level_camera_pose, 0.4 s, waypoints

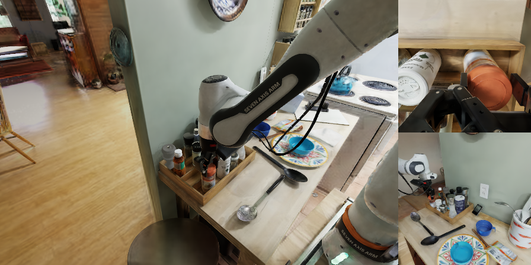R 39 522 515, 0 100 1, -70 1 -72, 56. Camera 644, 0 57 82, 100 0 0
R510631379500600501430501428056

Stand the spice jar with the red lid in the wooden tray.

R510631379501600500430500428084
